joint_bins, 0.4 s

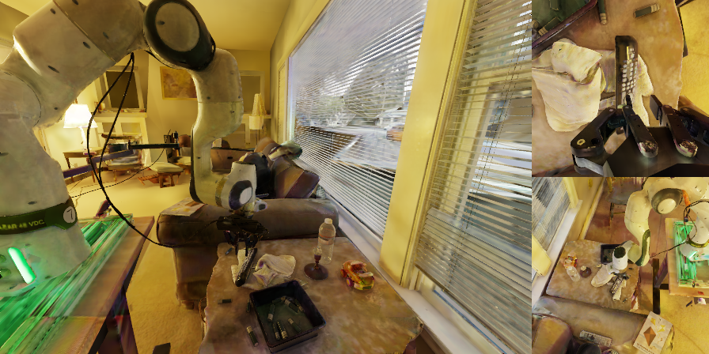R joints 5 50 8 -125 -42 172 -14, 446 177 95, -2 3 -100, -92 39 3, 34. Camera 357 -489 587, 24 93 -28, 97 -25 2

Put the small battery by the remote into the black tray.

153 129 125 131 147 127 146 97
